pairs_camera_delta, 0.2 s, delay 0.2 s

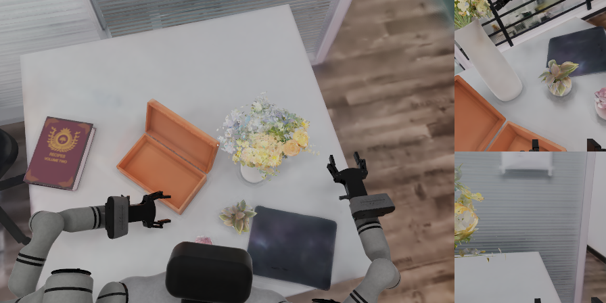R 322 22 1090, -13 -81 57, 99 -12 4, 64. L -176 162 1118, 75 -1 66, -1 100 2, 64. Camera 1234, 2 -35 -94

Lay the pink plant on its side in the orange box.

L: position x=+5 y=+56 z=+22 rotation rx=-10.6 ry=+4.4 rz=-0.8 grip=+1
